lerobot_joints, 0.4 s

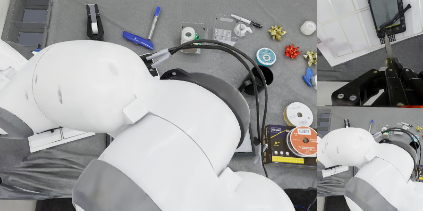R joints 29 37 23 -100 -12 140 -33, 434 544 155, 0 15 -99, -100 3 1, 7. Camera 154 182 899, 35 -7 -93, -1 -100 7
{"j1.pos": 29.0, "j2.pos": 36.9, "j3.pos": 23.4, "j4.pos": -100.1, "j5.pos": -12.0, "j6.pos": 140.4, "j7.pos": -33.3, "grip.pos": 8}

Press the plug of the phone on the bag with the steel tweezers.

{"j1.pos": 31.5, "j2.pos": 40.3, "j3.pos": 21.2, "j4.pos": -96.2, "j5.pos": -13.9, "j6.pos": 138.7, "j7.pos": -30.9, "grip.pos": 0}
